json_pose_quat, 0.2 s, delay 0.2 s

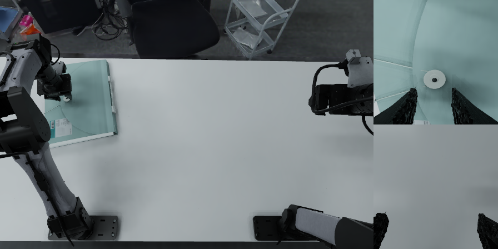R 274 -353 310, 47 0 -88, -1 -100 0, 94. L 432 443 68, 6 6 -100, 23 -97 -5, 38. Camera -33 15 809, 44 -2 -90, 0 -100 2
{"right": {"position": [0.274, -0.353, 0.310], "rotation": [0.000, 0.971, -0.005, 0.240], "gripper": 0.094}, "left": {"position": [0.432, 0.443, 0.068], "rotation": [0.029, -0.992, -0.117, -0.032], "gripper": 0.038}}

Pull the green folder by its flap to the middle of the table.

{"left": {"position": [0.438, 0.445, 0.047], "rotation": [0.032, -0.992, -0.117, -0.045]}}
